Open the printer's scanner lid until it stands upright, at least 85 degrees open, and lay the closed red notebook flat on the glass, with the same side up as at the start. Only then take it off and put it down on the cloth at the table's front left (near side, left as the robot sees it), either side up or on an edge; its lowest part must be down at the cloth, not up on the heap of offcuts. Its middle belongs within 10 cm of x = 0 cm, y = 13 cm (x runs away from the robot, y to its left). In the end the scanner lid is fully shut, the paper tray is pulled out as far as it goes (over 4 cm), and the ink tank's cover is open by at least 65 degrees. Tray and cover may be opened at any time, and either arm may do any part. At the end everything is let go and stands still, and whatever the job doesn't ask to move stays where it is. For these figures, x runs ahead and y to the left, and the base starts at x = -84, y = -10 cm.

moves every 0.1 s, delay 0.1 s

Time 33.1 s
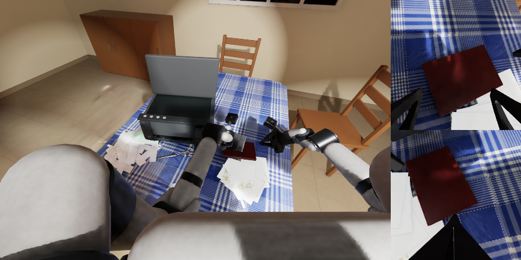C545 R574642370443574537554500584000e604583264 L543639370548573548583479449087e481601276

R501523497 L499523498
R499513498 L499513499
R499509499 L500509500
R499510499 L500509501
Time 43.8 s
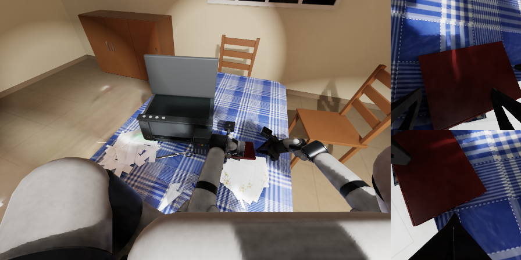C545 R574656370443574536552500585000e598587268 L543651371540575552590478464088e493602271

R500498501 L498502499
R500498501 L498502499
L498501499
hold
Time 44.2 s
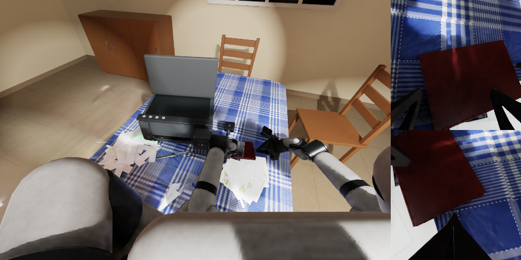C545 R574655370442574535552500586000e598587268 L543652371539576552590478463088e493602271

hold
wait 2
R500502500 L500502500
R500504500 L500504500
R499505500 L500504500
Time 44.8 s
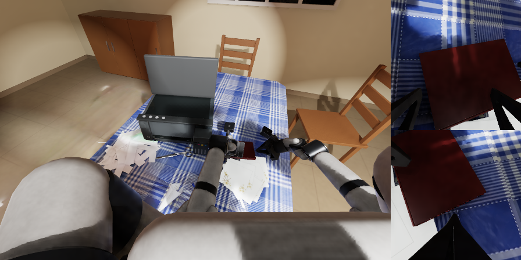C545 R574656370442574535552500586000e598587268 L543652371539576552590478463088e493602271

R499504500 L500506500
R498504500 L499506500
R498506499 L499505500
R500500500 L500500500
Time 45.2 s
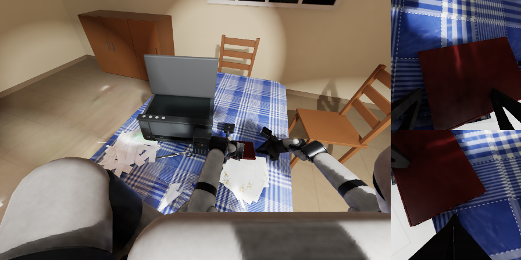C545 R574657371442574535551499586000e597587269 L543654371539576552590478463088e493602271

R500500500
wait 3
L499502501
L499503501
L499504501
L499504502501499500500
